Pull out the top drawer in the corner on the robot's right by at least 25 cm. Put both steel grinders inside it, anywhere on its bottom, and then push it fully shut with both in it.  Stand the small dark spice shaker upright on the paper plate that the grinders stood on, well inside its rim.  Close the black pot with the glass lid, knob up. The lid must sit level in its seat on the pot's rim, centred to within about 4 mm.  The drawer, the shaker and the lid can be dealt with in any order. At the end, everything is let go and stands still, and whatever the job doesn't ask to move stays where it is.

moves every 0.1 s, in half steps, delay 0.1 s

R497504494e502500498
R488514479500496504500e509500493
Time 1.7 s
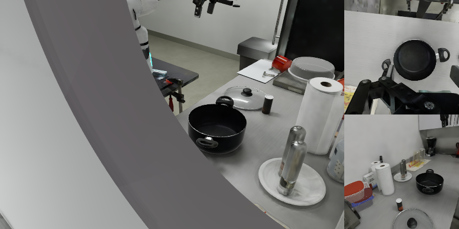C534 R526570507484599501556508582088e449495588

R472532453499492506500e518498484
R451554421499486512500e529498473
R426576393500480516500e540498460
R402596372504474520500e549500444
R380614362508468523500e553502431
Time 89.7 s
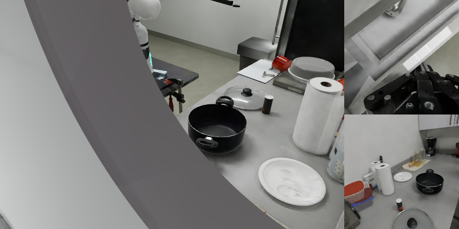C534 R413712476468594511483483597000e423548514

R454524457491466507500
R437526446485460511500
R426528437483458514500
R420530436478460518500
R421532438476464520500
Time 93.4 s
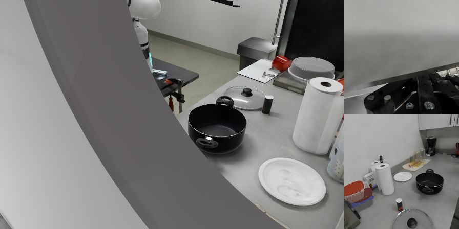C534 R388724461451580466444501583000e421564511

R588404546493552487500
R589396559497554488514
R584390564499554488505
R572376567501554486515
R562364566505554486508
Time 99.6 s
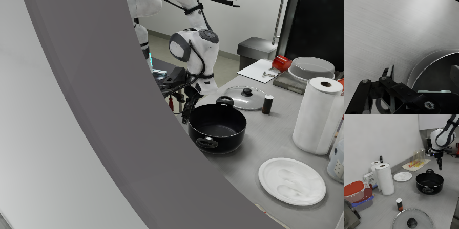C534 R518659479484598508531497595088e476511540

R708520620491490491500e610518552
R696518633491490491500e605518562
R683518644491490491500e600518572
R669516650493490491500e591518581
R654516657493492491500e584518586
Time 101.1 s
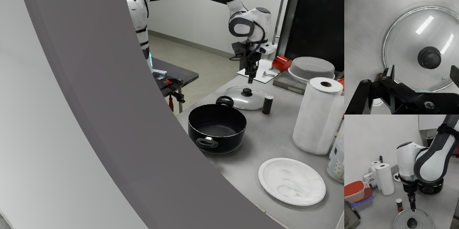C534 R594664573496600503503497600088e512518582

R525502551495502491500e506508543
R518502526495504493500e503506530
R514502505495506493500e502504518
R511500491494506495500
R511500487494506495500
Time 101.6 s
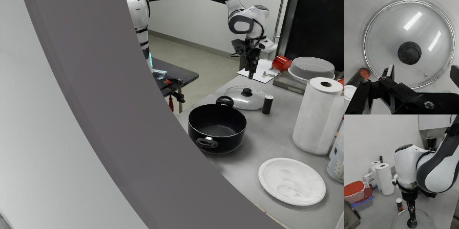C534 R596665583498600502501498600088e513519589

R509500487494506495500
R509500491496506496500
R507502495496504496500
R504502498
hold
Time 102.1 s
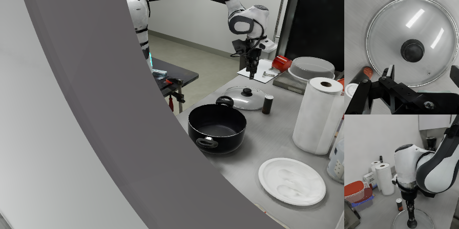C534 R597665582500600501503499600088e513519589

hold
hold
R496498498
R496498498
R496498498
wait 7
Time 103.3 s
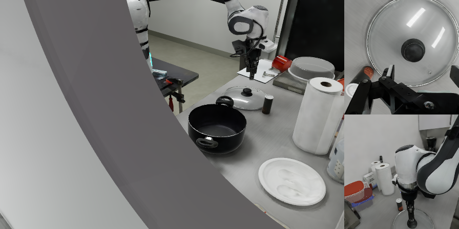C534 R598665581500600500503500600088e513520590

hold
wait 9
R502524500
R502546498
R504566496
R506580497
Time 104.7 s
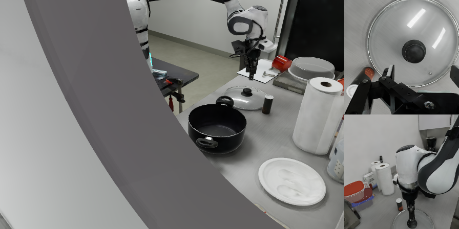C534 R597666581500600500503500600088e514520589

R510584499
R514582499
R518576502
R522570502
R522564502
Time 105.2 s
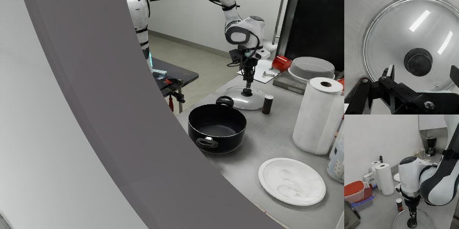C534 R595678580500600499504501600088e519526589

R522560504
R522546504
R522534504
R520524504
R520518504
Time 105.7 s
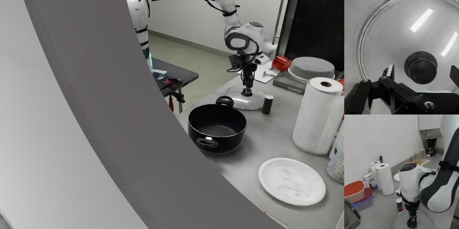C534 R595684580500600498503502600088e522531589

R518518506504500498460
R516518505504500500460
R514518503502500500460
R508514501502500500460
R504510500500500500460
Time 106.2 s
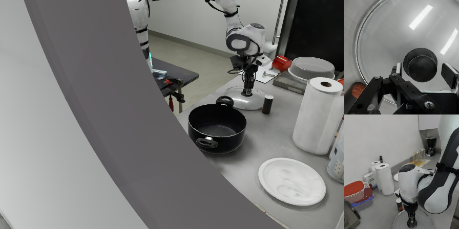C534 R597685580500600500504500600062e523532589

R502502500500500500460
R500498500500500500460
R498498500500500500460
R498498500500500500460
R498498500500500500460
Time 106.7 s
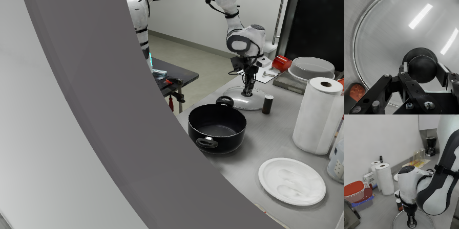C534 R598686580500600500504500600047e524533589

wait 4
R498470500
R498444500
R498406500
R498370500
R490342499
R484328500
R476340502
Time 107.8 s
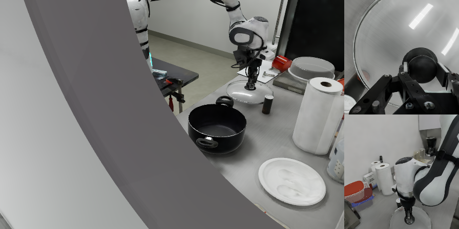C534 R601674580502600501504499600047e520527589

R472356501
R468400499
R470438497496502504490
R472464497496502504490
R476478496495502506490
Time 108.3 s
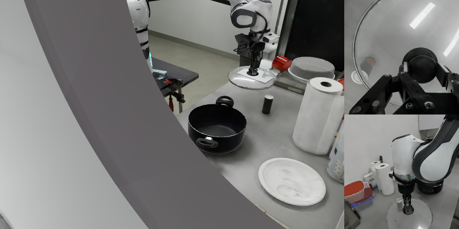C534 R600656581502600502502498600047e510516588

R480478496494502503490
R484476497494502503490
R488474499
R492478501
R494484501
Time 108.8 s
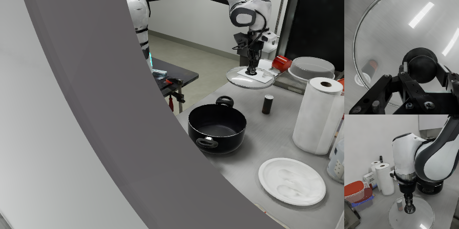C534 R598655580500600500503500600047e509515589

R496494500
hold
R500506498
R502506498
R504504500
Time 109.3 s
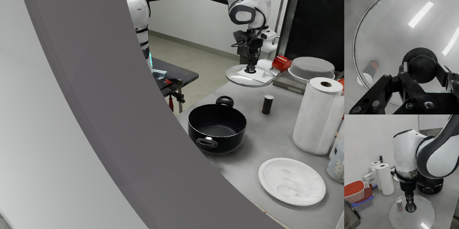C534 R597653580500600500503500600047e507513588

R506504501
R506504501
R504504482500504500490e505504492
R494504437500514500490e502500474
R476506369500526500490e497496447
R449506296500542500490e488492418
R416506239500554498490e476486395
R428500302500542496490e473486419
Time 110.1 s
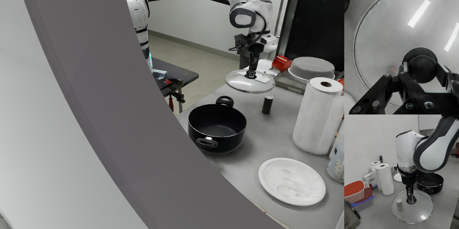C534 R593654562498600499518501598047e506513582

R404496298500546496490e460480416
R378492304501550494490e446478417
R347492291501556494490e432474411
R321492288501560494490e422474412
R320492316501556494490e421476424
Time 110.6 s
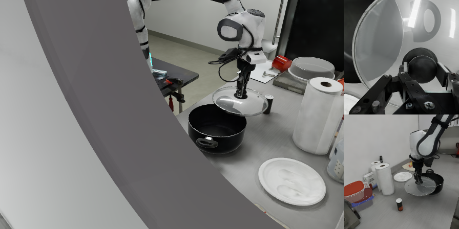C534 R571656517497600500551502586047e501511565

R350490367499546494490e429478445
R401490424499530494490e445482469
R458490476499514492490e465486489
R497490506499506492490
R515492515499500492490
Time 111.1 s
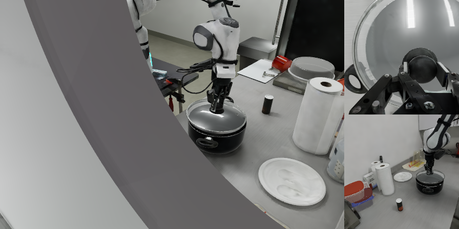C534 R544655492497600501571502571047e491509555

R517492514499500494490
R511494507499500494490
R506494503499502494490
R504494500
R502494500
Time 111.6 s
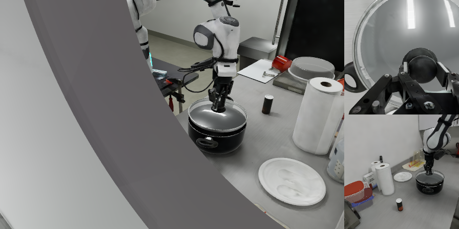C534 R546655494499600500570501571047e490509555

R500496500
hold
hold
hold
hold
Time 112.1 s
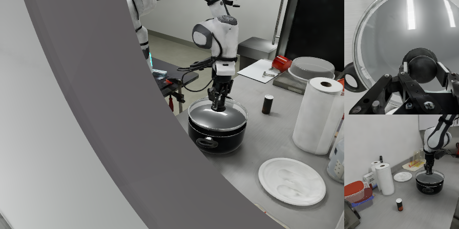C534 R546654494500600500572500570047e489508555

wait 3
R500508498
R498514498
R498520496
R498526496
R500524496
R502520496
R502516496
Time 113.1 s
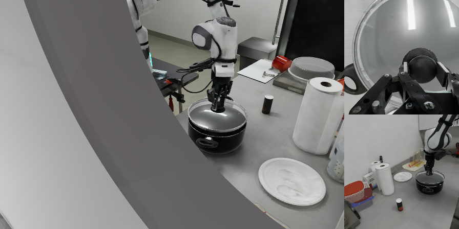C534 R546656495501600500572499570047e490508555

R503512494
R503510494
R503510494
R505508494
R505504494
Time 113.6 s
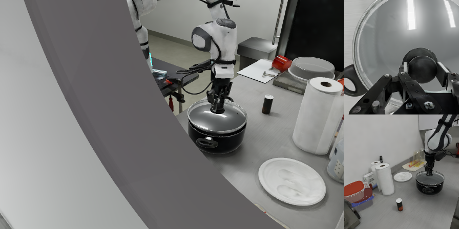C534 R546657495500600500571500570047e491509554

R505504494
R504506496
R502508498
R500510500
R500510502
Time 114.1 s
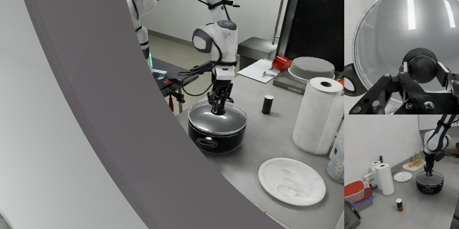C534 R546658494500600500571500570047e492510553

R500510502
R500510500
R500510500
R498510500
R498510500
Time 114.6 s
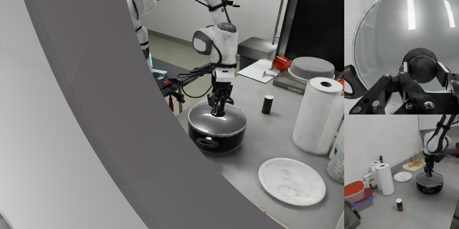C534 R546660494500600500571500570047e493511553

R498510500
R500510500
R500506500
R500504502
R498504502
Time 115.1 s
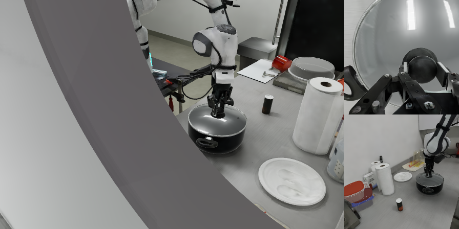C534 R546662494500600500571500570047e493512552

R498504502
R498504502
R498504502
R498504502
R498504502
R498504502
R498504504
R498504504
R498504504
R498504504
R498504502
R498504502
R498504502
R498504502500500500523
R498504502500500500523
R498504502500500500523
R498502502500500502517
R498498502500500502508
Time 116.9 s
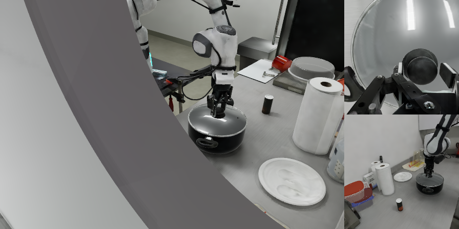C534 R546663494501600500571499570066e494512551

R500494500
R500492500
R500492500
R500492500
R500492500
R500492500
R500494500
R498472500
R496450500
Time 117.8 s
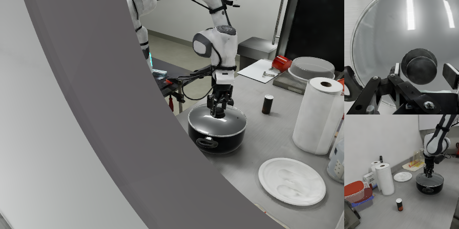C534 R547662494501600500571500571070e493512552

R494422501
R493400505
R493396509
R491402511
R489436513
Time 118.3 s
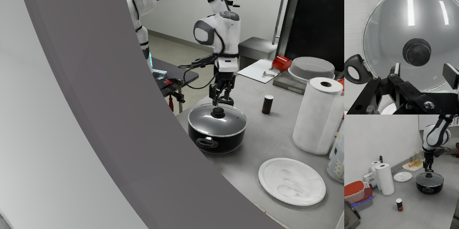C534 R548648492501600499570500571070e487507557

R487468515
R487494515
R487506513
R489508511
R491506507
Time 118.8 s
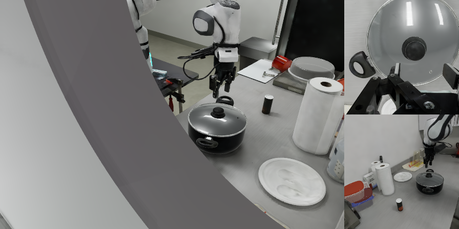C534 R547642493501600499570500571070e483503560

R493504505
R496502504
hold
hold
hold
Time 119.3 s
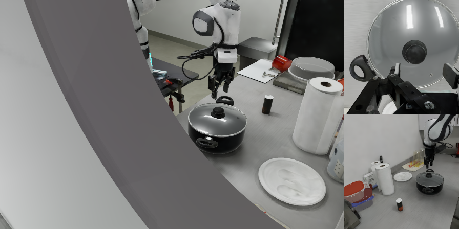C534 R546642494500600500571500570070e483503560

hold
R510502501498498498500e504502500
R531510507494492495500e514506499
R567524518489486491500e532514497
R606542530483478484500e555526497
R642562550480470480500e577538495
R668578574478464476500e595550495
R682586597477460472500e608562500
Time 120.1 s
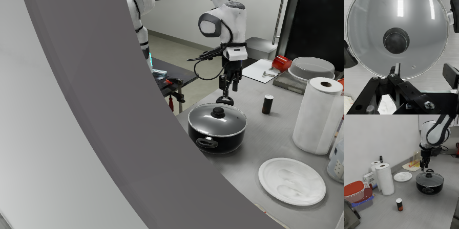C534 R560645501507600493562501578070e489505562

R686588616477458468500e614570507
R682584634479458464500e613576513
R669578646483460462500e609580520
R651570651485462462500e602582524
R625562644489466465500e590580527
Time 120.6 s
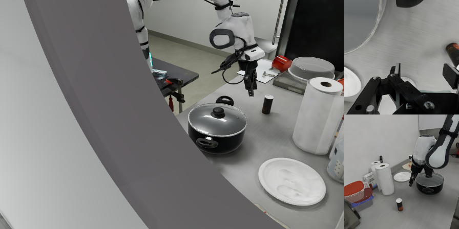C534 R592658528530594486539501592070e505515566

R601552626491470469500e576572525
R575540595492476473500e561562518
R553528557494486479500e543548510
R534518521495494485500e528534501
R524510498497498492500
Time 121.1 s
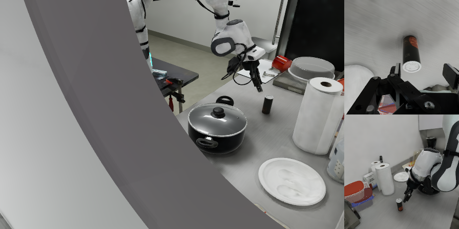C534 R606665553546588490523500597070e516524571

R519506488497500494500
R517504486497498494500
R513506487497498494500
R511508489
R509508491
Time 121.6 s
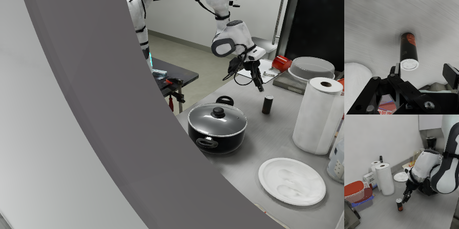C534 R608665553548587489522500597070e518526571

R507508493
R506504497
R504500498
hold
R500496502
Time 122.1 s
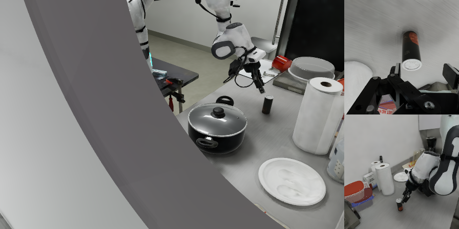C534 R609667552549586489522500598070e519528570

R498496502
R498498502
R496498500
R496498500
R496498500
R496498500
R496498500
R496498500
R496498500
R496498500
R496498502
R496498502
R498498502
R498496500
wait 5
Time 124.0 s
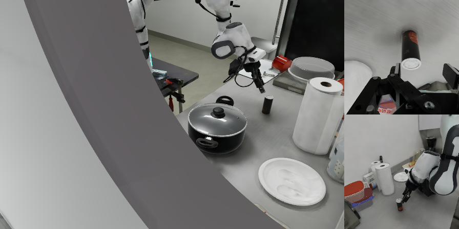C534 R609666552549586489522500598070e519527570

hold
hold
R509520493500500502511
R518540484500500502511
R524556478500500502513
R535570473500500500505
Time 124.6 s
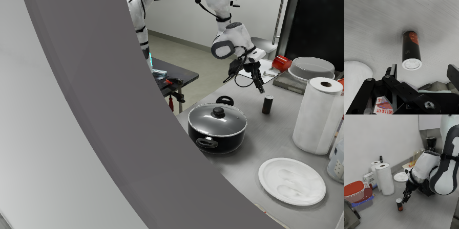C534 R608667551549586489522500598081e519528570

R540576476500500500506
R544576480
R545572486
R547566488
R545560490
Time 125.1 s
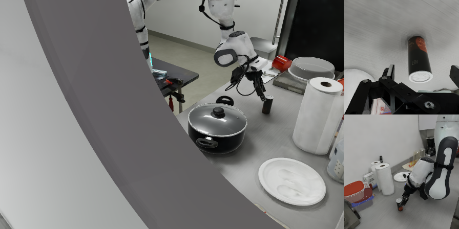C534 R612676548548587488524500597088e524536567

R541556492
R533544493
R527534494
R520526496
R518520496
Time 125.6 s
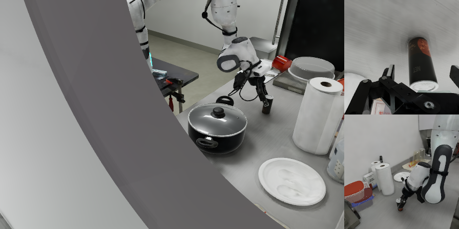C534 R615682547549587488524500597088e527542567

R514518497500496500460
R514520497500496500460
R510518497500496500460
R508516499500498500460
R504510500500498500460
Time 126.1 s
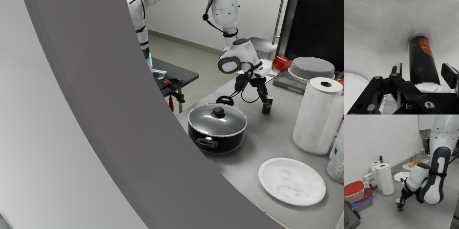C534 R617684546549586488523500597062e528544566

R504502504500498500460
R502498504500500500460
R500496504502500500460
R498496504502500500460
R498496502502500500460
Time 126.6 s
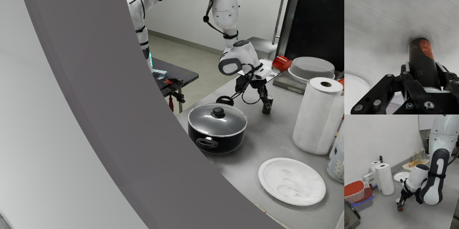C534 R618685547549586489522500598042e528546566

R498496500
R498496500
R498496500
R498496502
R498466502
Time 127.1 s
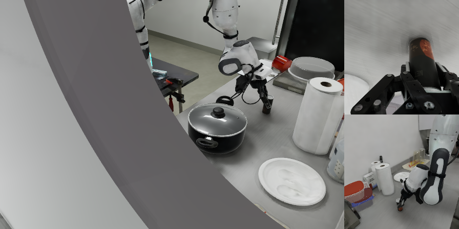C534 R618685547549586489522500598042e528545565

R498434500
R496392500
R488360499
R477364462500508504490
R469380427500514504490
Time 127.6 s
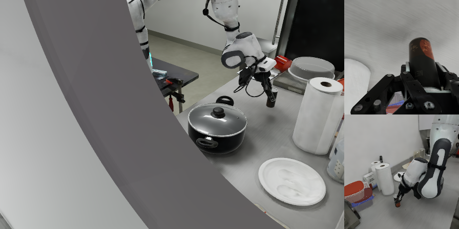C534 R621672546551586489522500598042e524538565

R463422402500518504490
R461460400500520504490
R468488415502518504490
R476502433502514502490
R485502462500510502490
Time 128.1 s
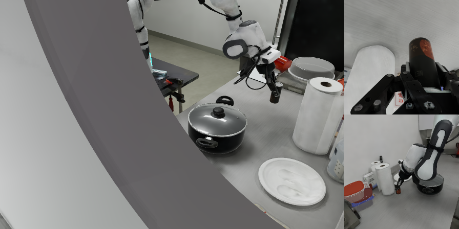C534 R617659529548586484531500595042e516527562

R495500471500508500490
R500500476500506500490
R501500472500506500490
R501500470500508500490
R501500472500508500490
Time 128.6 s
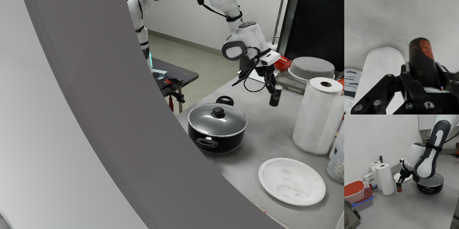C534 R615659523547586483534500594042e516527560

R502502474500506500490
R502502476500506500490
R502504474500506500490
R504504480500506500490
R505504486
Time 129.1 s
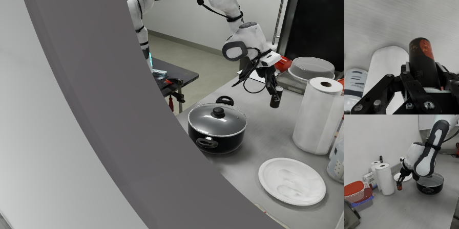C534 R615659519547586482536500593042e515527558

R507506491
R507506493
R505506494
R505506494
R504506496
